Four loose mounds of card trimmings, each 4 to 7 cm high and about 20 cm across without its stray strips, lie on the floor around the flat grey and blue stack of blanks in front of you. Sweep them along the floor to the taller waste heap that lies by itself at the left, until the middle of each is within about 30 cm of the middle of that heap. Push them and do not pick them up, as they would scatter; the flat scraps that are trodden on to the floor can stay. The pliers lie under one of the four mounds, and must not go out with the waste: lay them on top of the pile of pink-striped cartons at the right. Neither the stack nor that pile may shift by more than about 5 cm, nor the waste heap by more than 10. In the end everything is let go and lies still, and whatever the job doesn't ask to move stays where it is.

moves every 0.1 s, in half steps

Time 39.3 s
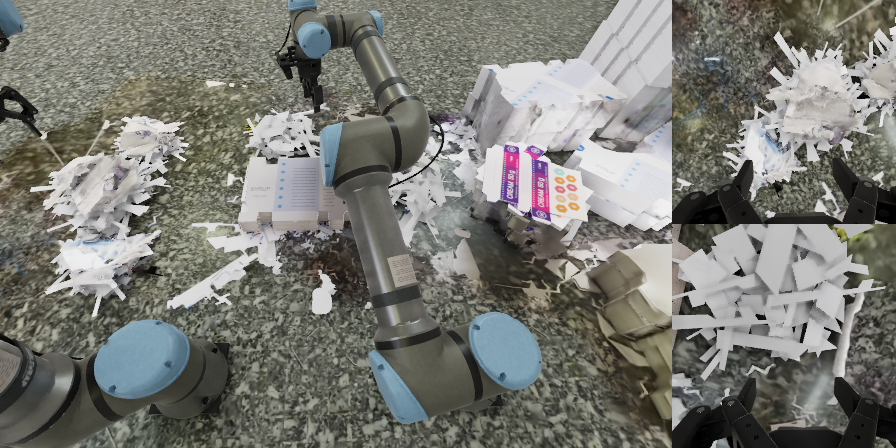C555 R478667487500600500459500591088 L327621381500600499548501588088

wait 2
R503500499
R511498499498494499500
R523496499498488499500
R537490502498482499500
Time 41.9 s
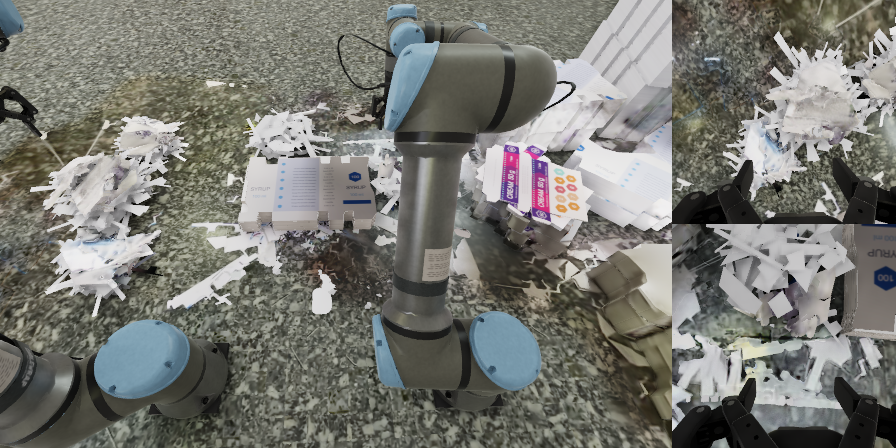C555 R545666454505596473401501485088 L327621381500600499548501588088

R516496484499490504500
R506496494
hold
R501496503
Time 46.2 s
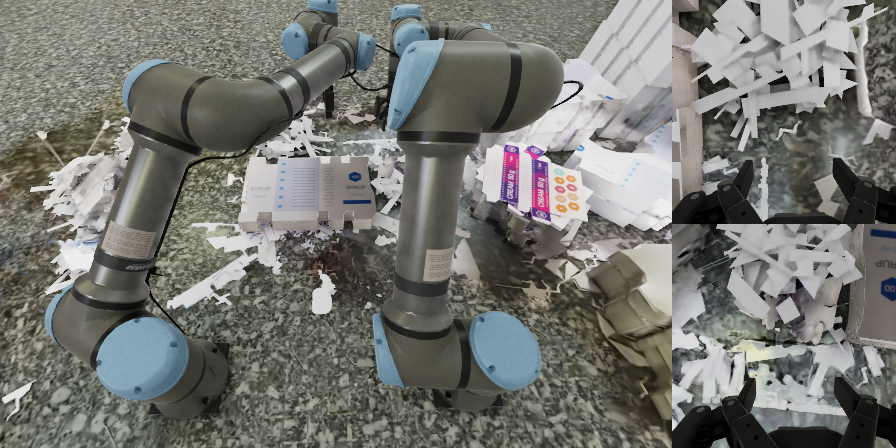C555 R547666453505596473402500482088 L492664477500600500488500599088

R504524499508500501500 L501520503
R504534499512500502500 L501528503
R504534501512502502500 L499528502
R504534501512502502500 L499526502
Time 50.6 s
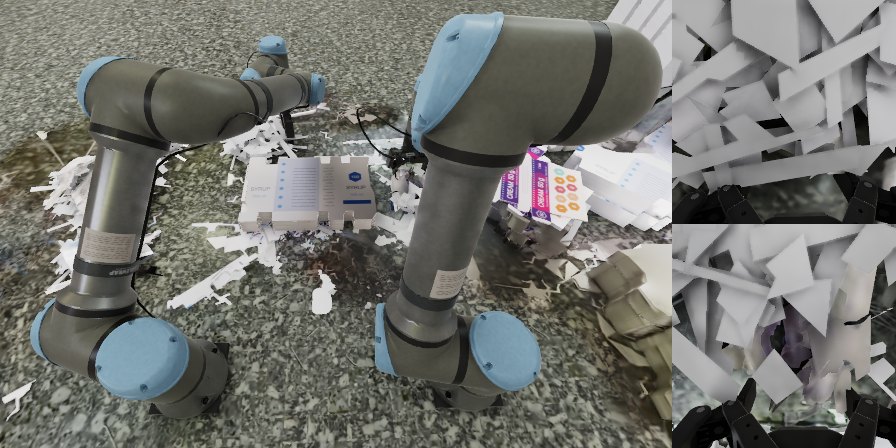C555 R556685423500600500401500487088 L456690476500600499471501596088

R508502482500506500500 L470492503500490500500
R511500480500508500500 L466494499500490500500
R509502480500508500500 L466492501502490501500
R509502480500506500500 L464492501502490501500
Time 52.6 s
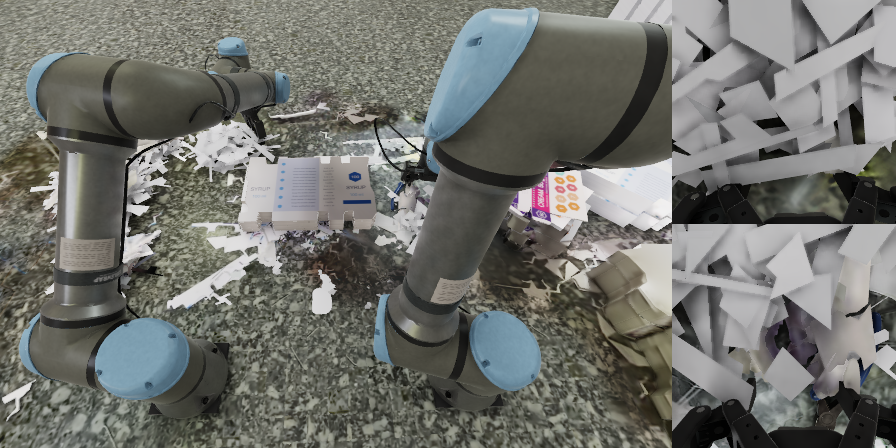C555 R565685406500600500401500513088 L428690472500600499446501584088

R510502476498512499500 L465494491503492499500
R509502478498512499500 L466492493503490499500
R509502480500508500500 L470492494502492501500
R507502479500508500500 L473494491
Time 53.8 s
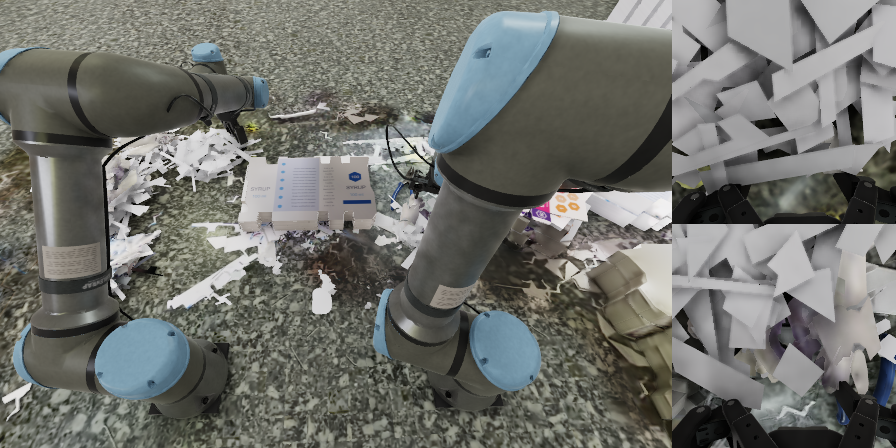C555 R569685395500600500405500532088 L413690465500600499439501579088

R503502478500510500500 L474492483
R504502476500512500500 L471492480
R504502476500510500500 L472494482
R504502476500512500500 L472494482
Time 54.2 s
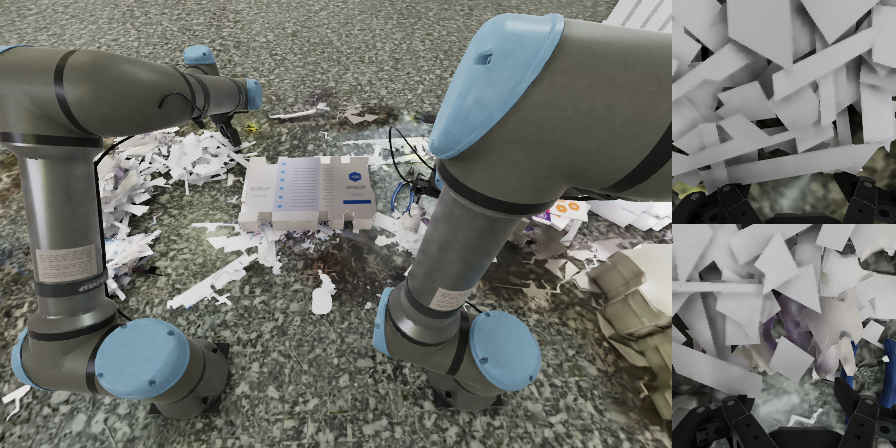C555 R569685391500600500408500539088 L408689461500600499439500579088

R504502474500512500500 L472494482
R506500477500512500500 L472494482
R504500480500510500500 L475494485
R502502482498508499500 L477494486
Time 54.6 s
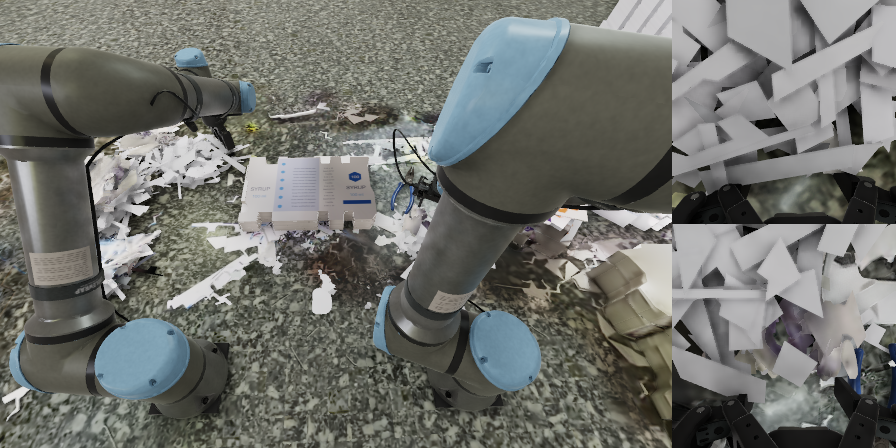C555 R570685387500600500411500545088 L404689458500600499439500579088

R500502481498508499500 L481494487
R500502481500508500500 L481494487
R499502483500506500500 L482494490
R501502485500506500500 L482492490
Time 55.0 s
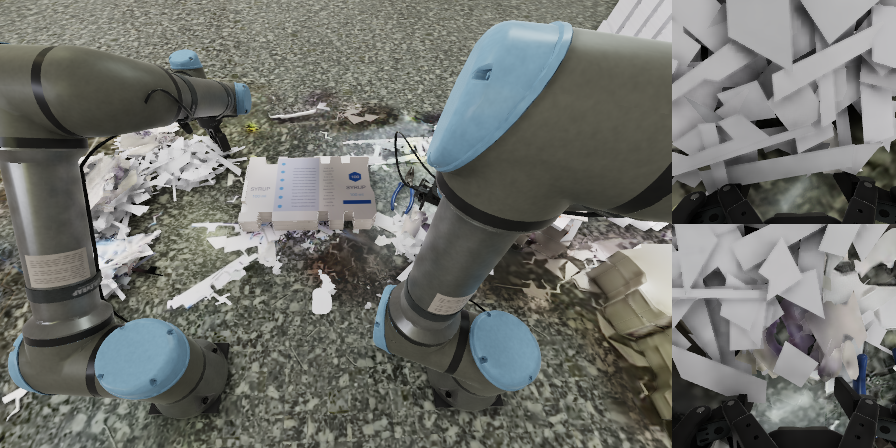C555 R570685384500600500413500549088 L401689455500600499439500579088

R500502487 L484494491
R500502487499506502500 L486494491
R499502489 L487494494
R499502489500506500500 L489494494
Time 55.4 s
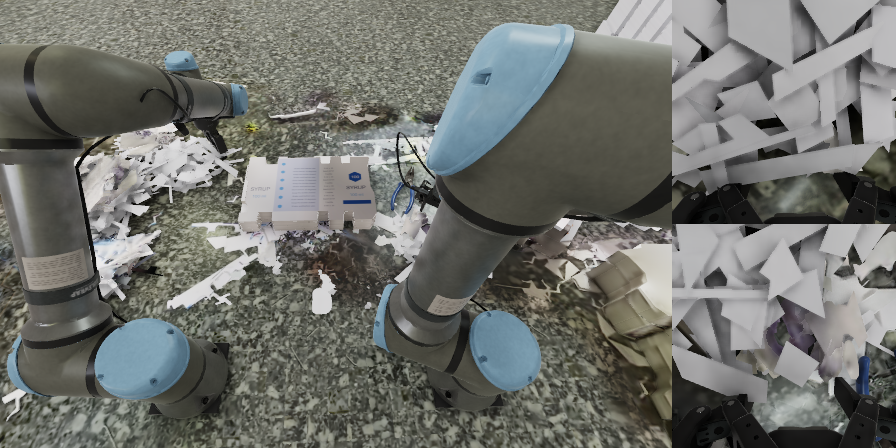C555 R571685382500600500414500551088 L399689454500600499439500579088

R499502489 L489494494
R501502492 L491494495
R499502491500502500500 L491494497
R501502492 L492494497
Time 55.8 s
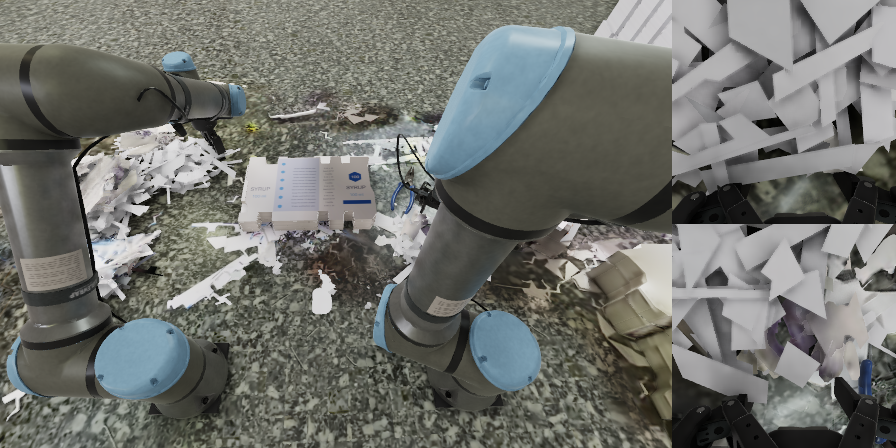C555 R571685381500600500415500553088 L397689453500600499439500579088

R500502494500504500500 L491494497
R499502496 L493494496
R499502496 L492494497
R500502494500502500500 L494494498
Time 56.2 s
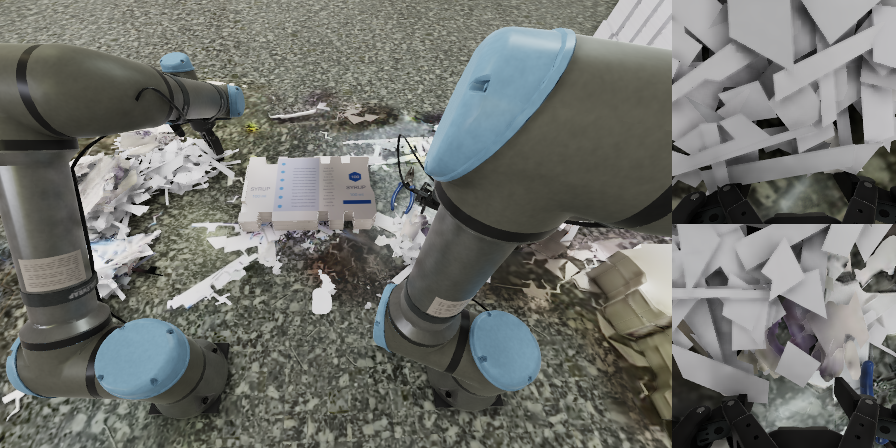C555 R571685380500600500416500554088 L396689452500600499439500579088

R500502494 L492494497
R500502494499504502500 L494494498
R499502496 L492494497
R498502493 L494494498
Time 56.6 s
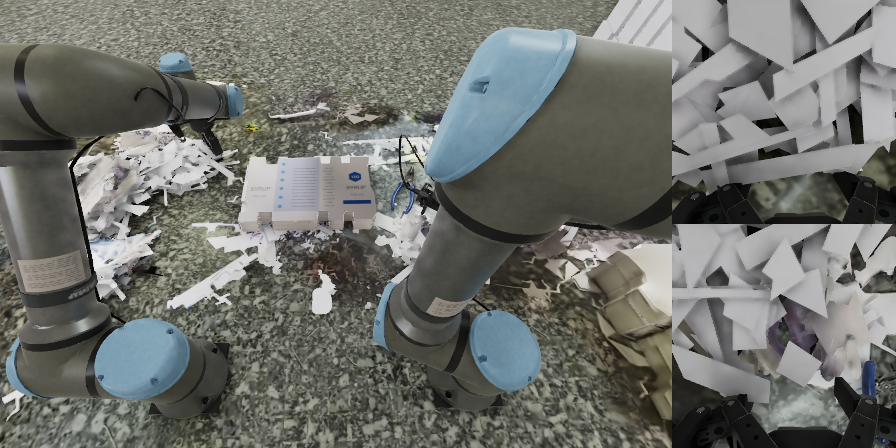C555 R571685379500600500417499555088 L396689451500600499439500579088

R497502495 L492494497
R498502493498502499500 L494494498
R500502494 L492494497
R500502494 L494494498
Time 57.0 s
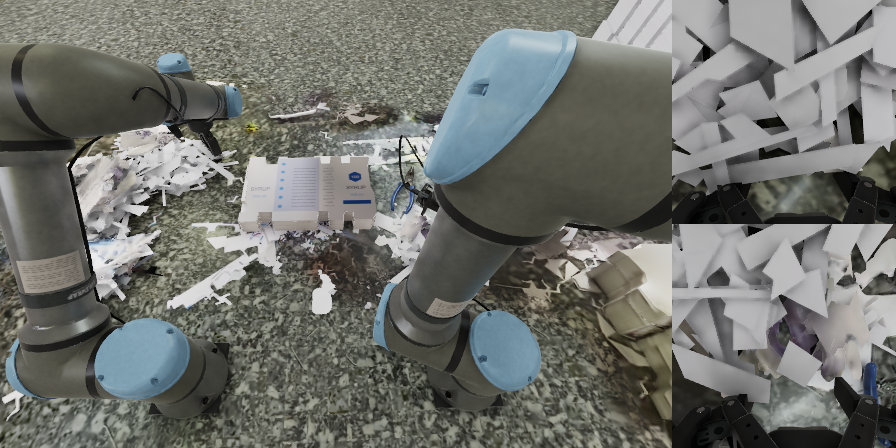C555 R571685378500600500417500556088 L395689451500600499439500579088

L496494499
L497494501
L497494501
L497496501
L497496501
L497496501
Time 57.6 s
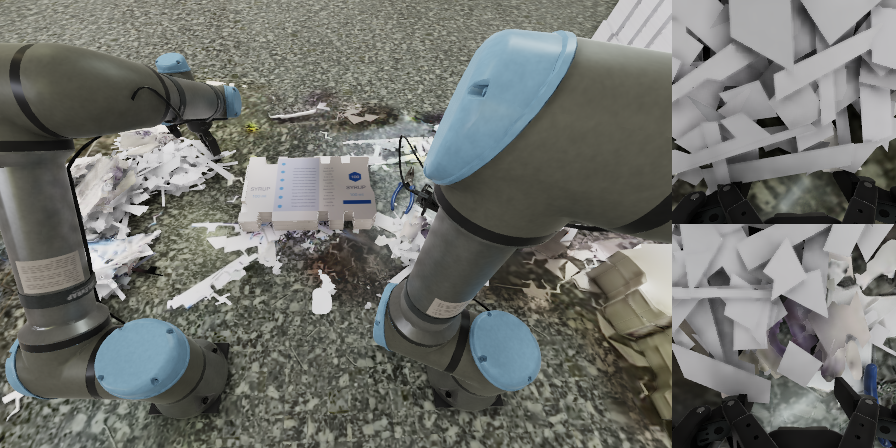C555 R571685378500600500417500556088 L394689451500600500439500579088

hold
hold
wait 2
R502500507 L504488501
R502500513 L505476504
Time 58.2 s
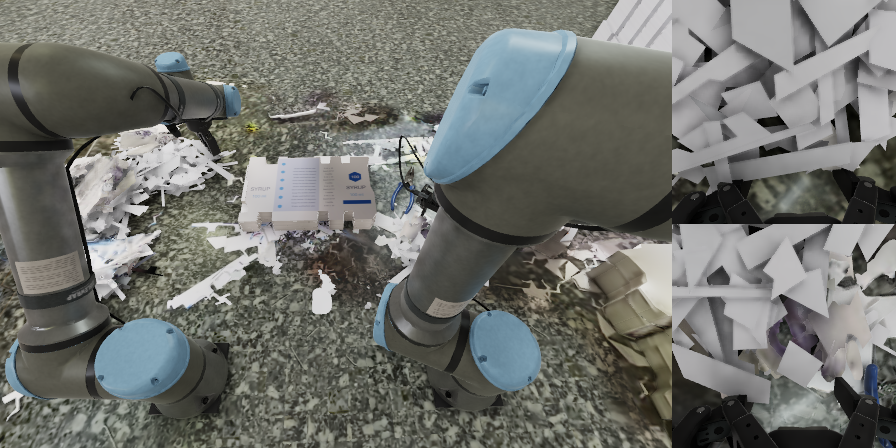C555 R571685378500600499417500556088 L394688451500600500439500579088

R504500520 L508468507
R504498520 L510468508
R504498518 L510468508
R504498518 L508466507
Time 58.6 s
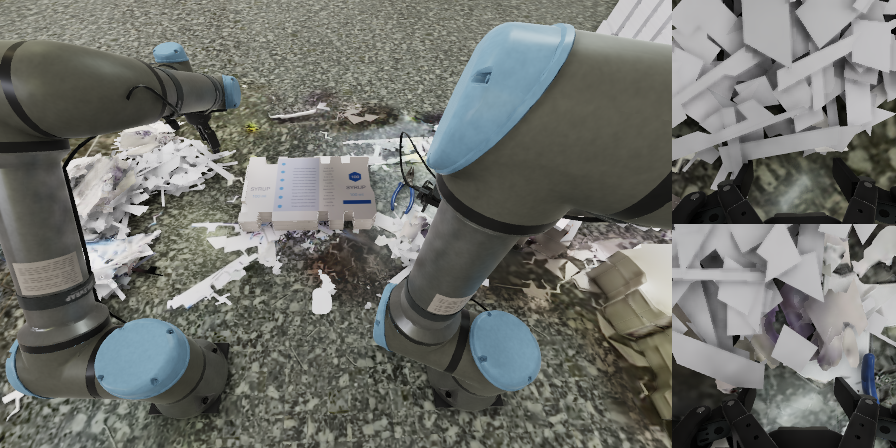C555 R572685382500600499417500556088 L396682452500600500439500579088

R503500518 L508466507
R503500518 L508468507
R503502511 L506468506
R502506507 L505468504
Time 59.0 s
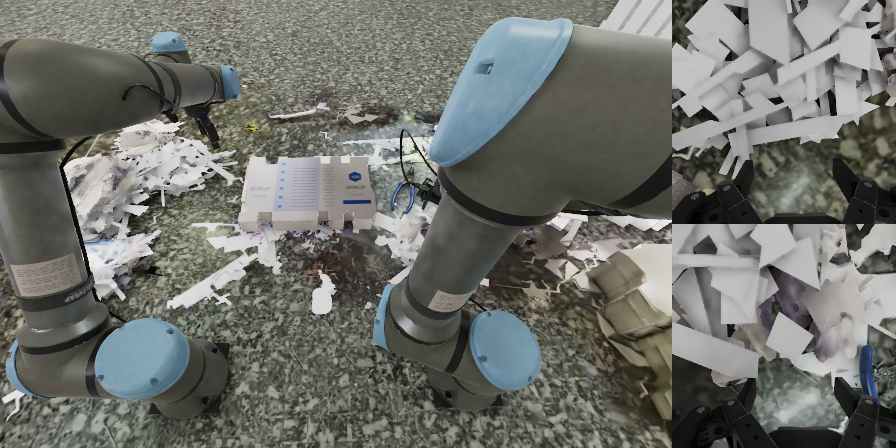C555 R572686384500600499417500556088 L396676452500600500439500579088

R499508504 L503466503
R499508502 L503466503
R499508502 L503466503
R500508500 L502466501
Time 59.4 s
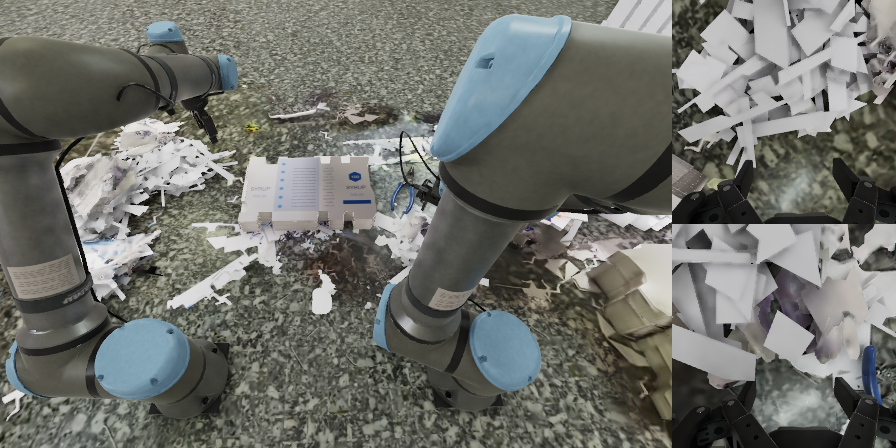C555 R572687384500600499417500556088 L397670453500600500439500579088

R499508502 L502466501
R500508500 L503466503
R500506500 L501468503
R499502497 L501466503
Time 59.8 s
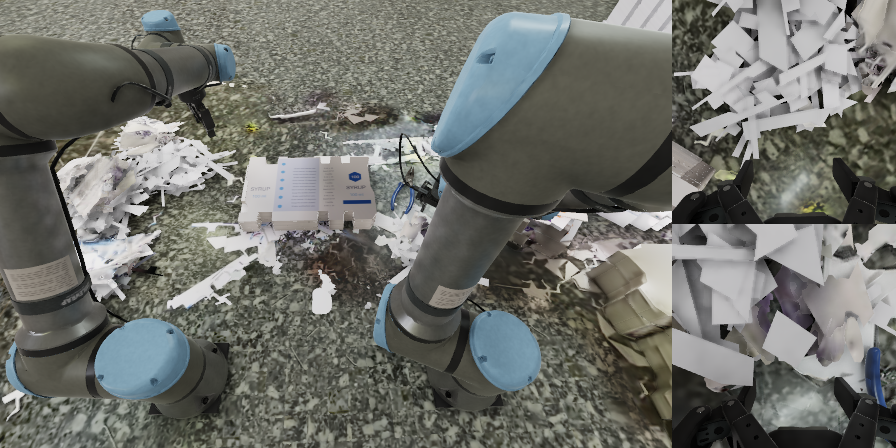C555 R572688384500600499417500556088 L397665453500600500439500579088

R499500496 L500466500
R499498496 L500466500
R499498496 L500466500
R499498497 L500466500
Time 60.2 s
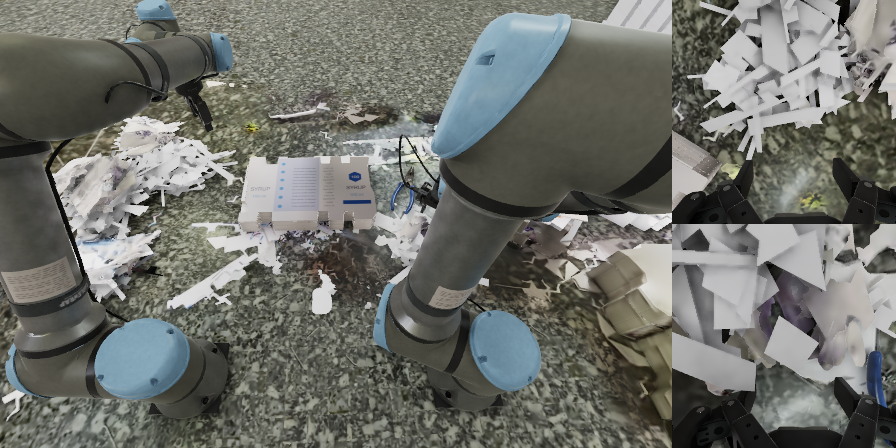C555 R572689383500600499417500556088 L397659452500600500439500579088

R499498496 L500466500
R499498497 L498468499
R496498488 L493470496
R490498480 L487474489500506500500
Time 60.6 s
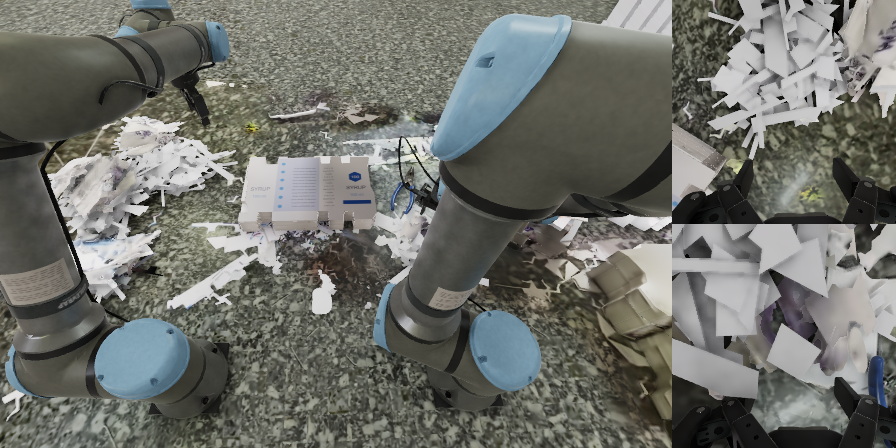C555 R571689381500600499417500556088 L396653452500600500439500580088

R488496473 L484476484500508500500
R488496473 L482478484500510500500
R488498473 L485478482500508500500
R488498473 L483478482500510500500
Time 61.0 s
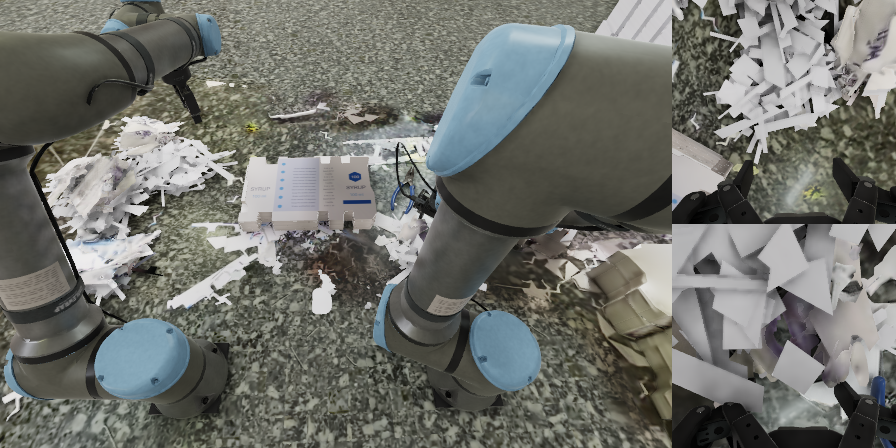C555 R569689376500600499417500556088 L393649449500600500444500583088

R487498475 L485478482500510500500
R490498480 L486482485500508500500
R500498487503506499500 L484486484500506500500
R510498495503510499500 L481490481500506500500
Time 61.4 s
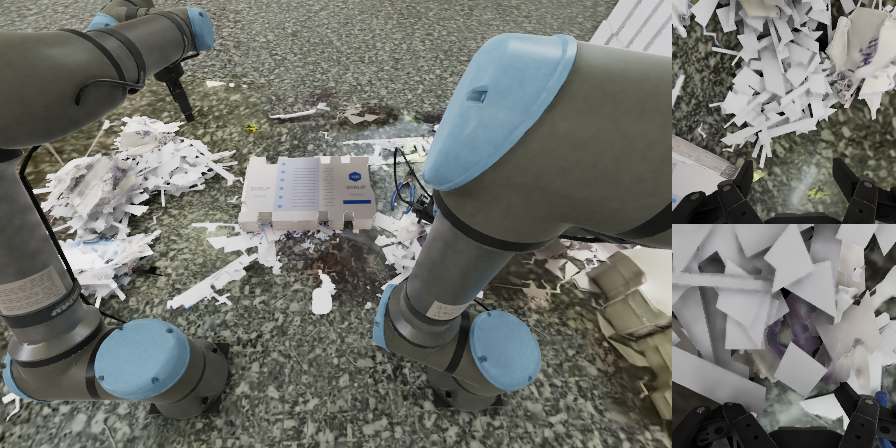C555 R568689372500600500418500558088 L390645446500600500448500586088

R518498497502512501500 L478492478500508500500
R519498500500510500500 L478492476500510500500
R518498497500510500500 L478492476500510500500
R517498499500512500500 L478492476498508499500
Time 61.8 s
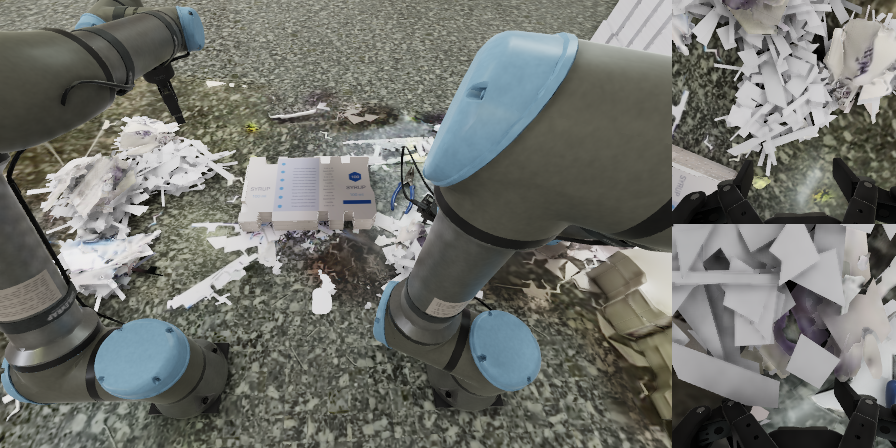C555 R571689371500600500422500563088 L386644442500600500454500589088

R520498498500512500500 L478492478498508499500
R517498499500512500500 L480492479500508500500
R516498497500510500500 L480492479500510500500
R515498494502510501500 L480492479500508500500
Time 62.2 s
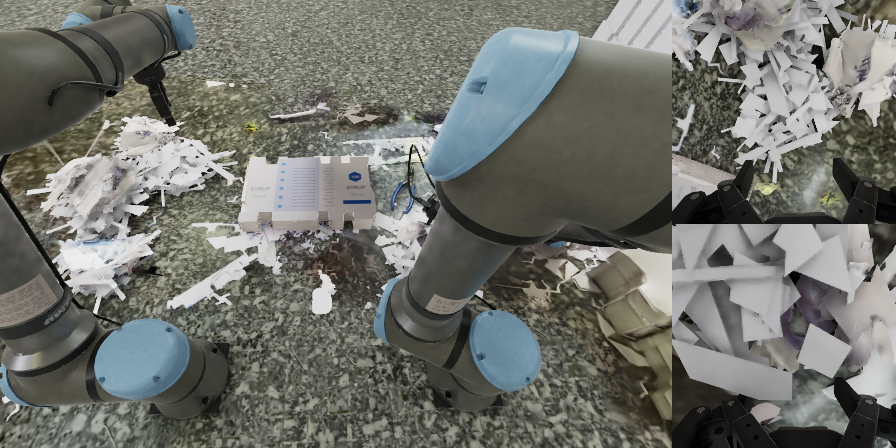C555 R574689371500600499427500568088 L382642438500600500458500591088

R515498492502512501500 L478492478500508500500
R515498492501512498500 L478492476500508500500
R515498494501512498500 L478492478500510500500
R515498492500510500500 L478492478500510500500
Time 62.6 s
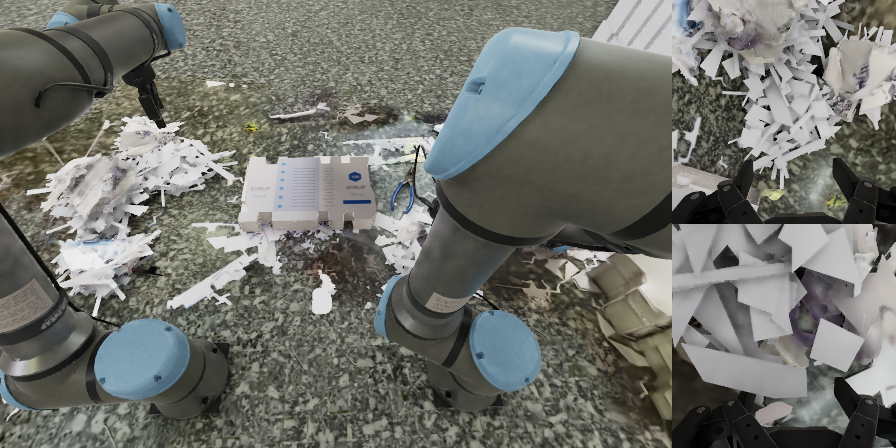C555 R577689369500600500432500573088 L378641433500600500464500593088

R515498492502512501500 L478492478500508500500
R513498492500510500500 L480492479500508500500
R509498491500512500500 L480492479500508500500
R510498489500510500500 L480492477500508500500
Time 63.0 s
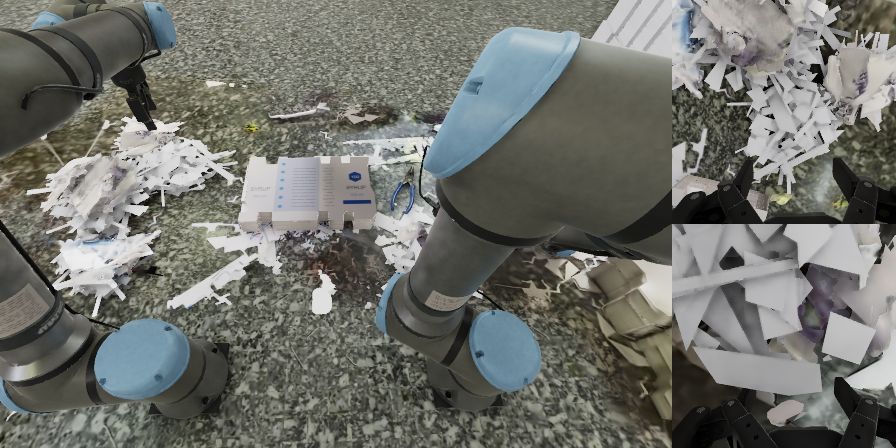C555 R579688367500600499437500578088 L374639429500600500469500595088

R509498486502512501500 L478492476500508500500
R509500486500510500500 L478492476500508500500
R508498488501512498500 L478492478500510500500
R508498488501512498500 L478492478500508500500
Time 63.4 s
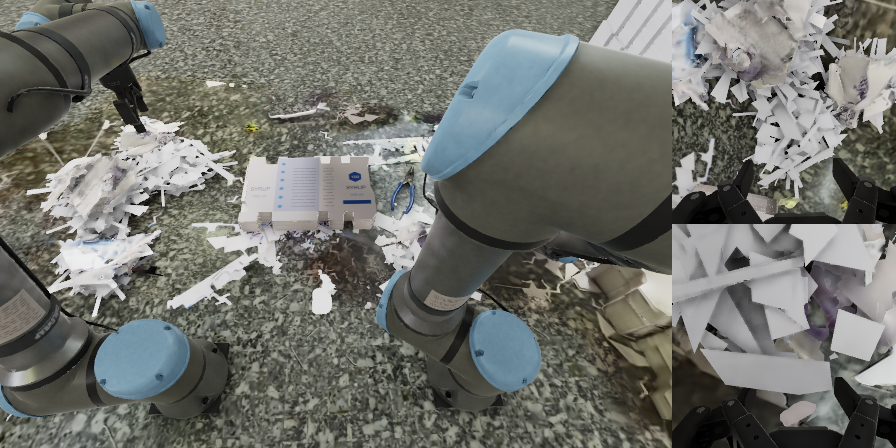C555 R581689365500600499443501582088 L370637425500600500474500597088

R509498486502512501500 L478492478500508500500
R510498489502510501500 L480492479498508499500
R500498487500510500500 L480492479498510499500
R492498485500508500500 L478492478500508500500
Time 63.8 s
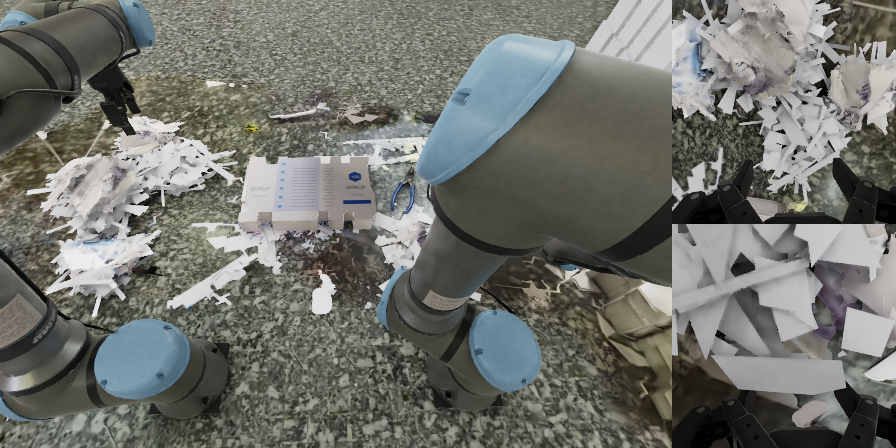C555 R582688362500600500448500586088 L366636421500600499479501598088

R487500483500508500500 L478492478502508501500
R487500483500508500500 L478492478500508500500
R487498483500510500500 L480492479500510500500
R489498484500508500500 L478492476500508500500
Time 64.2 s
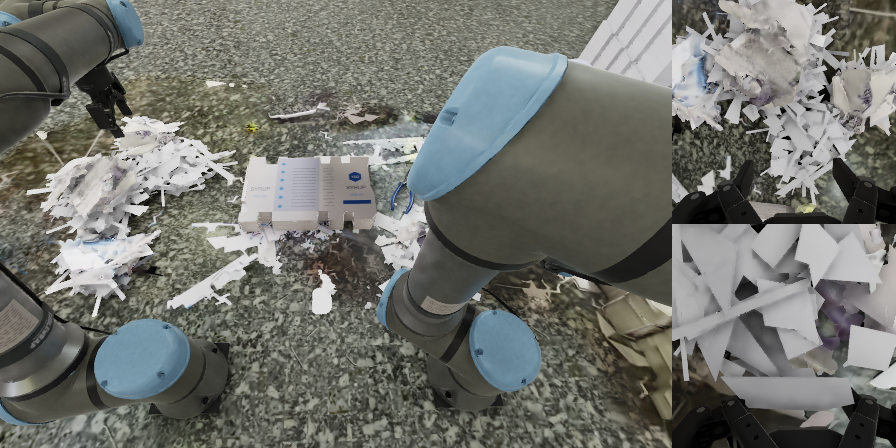C555 R579688359500600499453500588088 L362634417500600500485500599088

R487498483500508500500 L478490478500508500500
R489500484501508498500 L477492480500508500500
R483498482501508498500 L480492479500510500500
R479498480502510501500 L480492479500508500500
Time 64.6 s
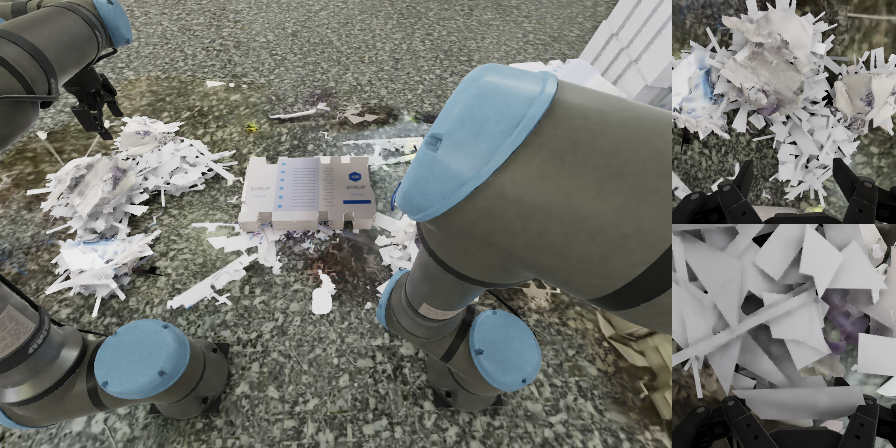C555 R577688355500600499458501591088 L358633413500600500490500600088

R477498482502510501500 L478492478500508500500
R477500480502512501500 L478492478500508500500
R477500480500510500500 L478490478500510500500
R475498479500510500500 L478492476500508500500
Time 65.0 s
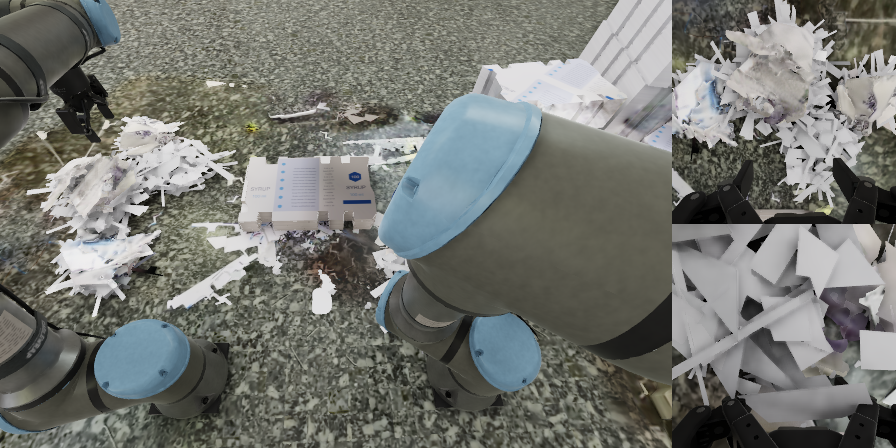C555 R572688351500600500464500593088 L354631409500600500496500600088

R475498481500510500500 L478492476500508500500
R477498482500510500500 L480492479500508500500
R477500482500510500500 L479492480500510500500
R474500483500510500500 L478494478498508499500
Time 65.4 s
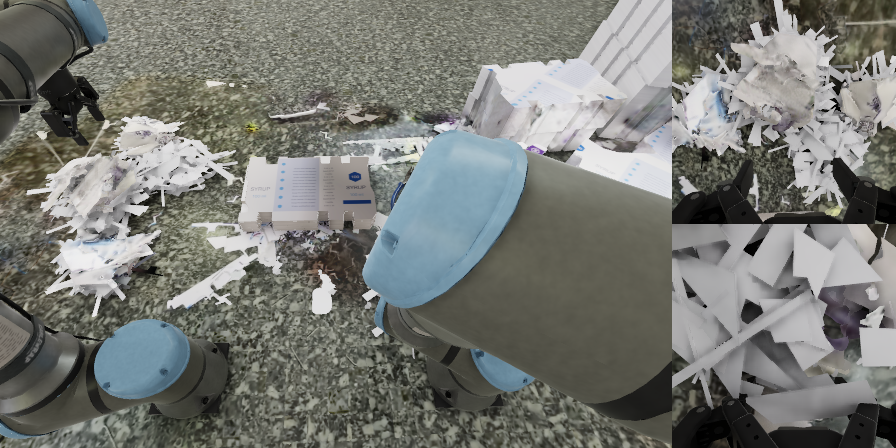C555 R568688348500600500470500595088 L350630405500600500501500600088

R472500482501510498500 L478492478500508500500
R474498483500510500500 L478492478500508500500
R475498481500510500500 L478490478500510500500
R474498483500512500500 L478492478500510500500
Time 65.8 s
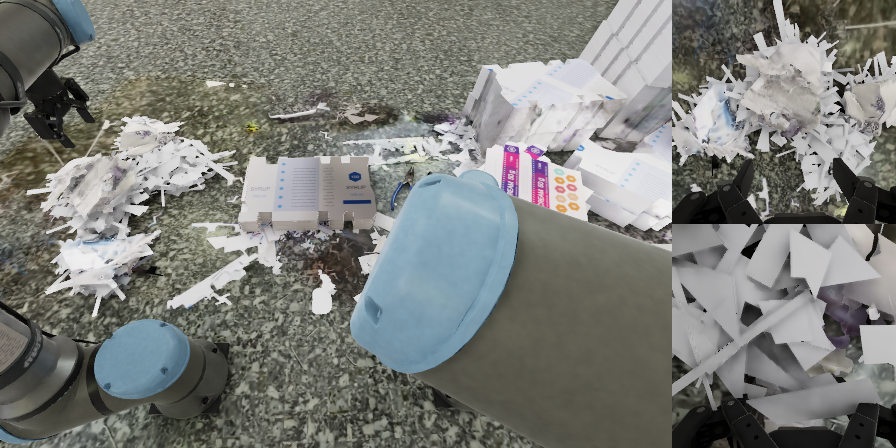C555 R563688344500600500477500597088 L346628401500600500507500600088

R472500482500510500500 L478492478500508500500
R474500483500510500500 L479490480500508500500
R473500485500508500500 L480492479500508500500
R471500486502510501500 L480492479500508500500
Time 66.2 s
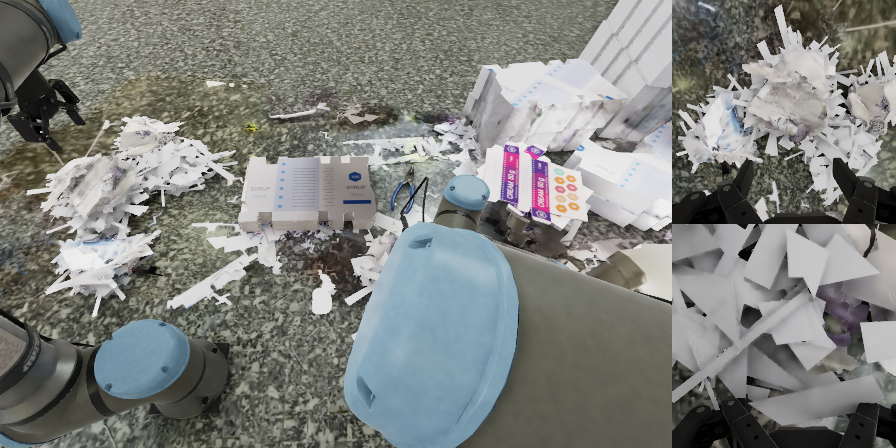C555 R559688341500600499483500598088 L342627397500600500512500599088

R470500488500508500500 L478490478500508500500
R470498488500508500500 L478492478500508500500
R470498488500508500500 L478490478500510500500
R470498488503510499500 L478490478500510500500
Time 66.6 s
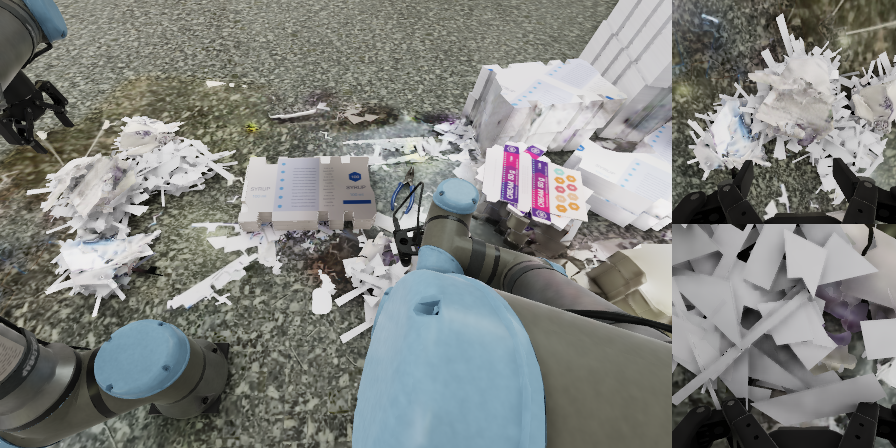C555 R553688339500600500488500599088 L338625392500600500517500598088

R469500485500510500500 L478492478500510500500
R470500488500508500500 L479490480500508500500
R472500491 L479490480500508500500
R470498496502504501500 L478492478500508500500
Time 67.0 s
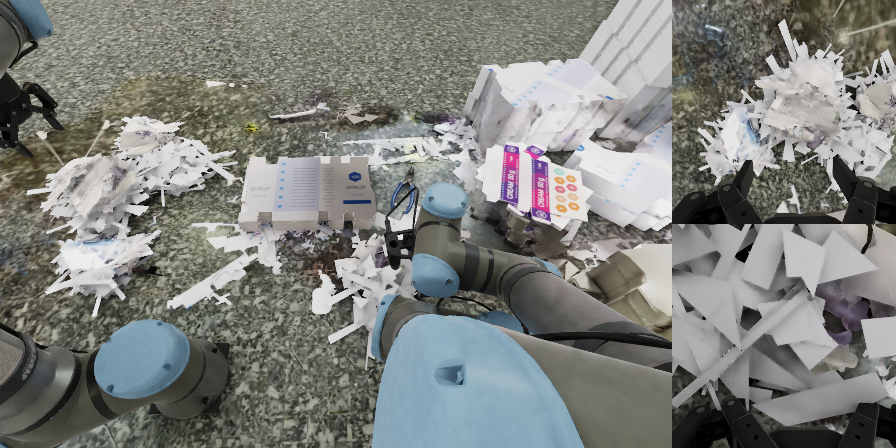C555 R548688337500600500493500600088 L335623388500600500523500597088

R468498496 L478490478500508500500
R468498496500504500500 L478490478500508500500
R468498496501504498500 L478492478500508500500
R469498498 L477492480500508500500
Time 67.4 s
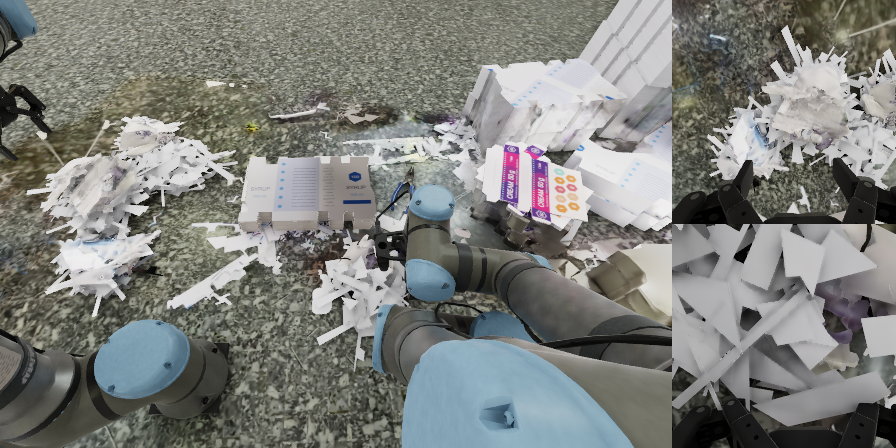C555 R542689335500600499495501600088 L330622384500600500528500596088

R469498498502504501500 L477490480500508500500
R469498498 L479490480500508500500
R469498498 L487494487
R468498500 L495496496
